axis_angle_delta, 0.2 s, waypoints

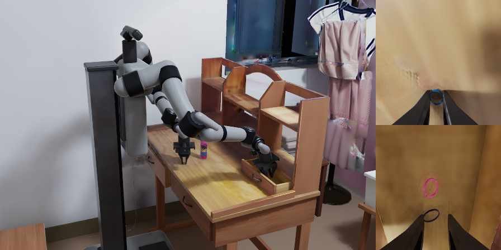R 495 -338 24, 25 0 -97, 97 -1 25, 24. L 220 -30 12, 0 0 -100, -93 36 0, 12. Camera -432 -1626 831, 36 87 -34, 92 -39 0

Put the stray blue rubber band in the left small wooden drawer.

right position: 0.0 0.0 0.0
left position: 0.0 0.1 0.5; gripper: 0.0
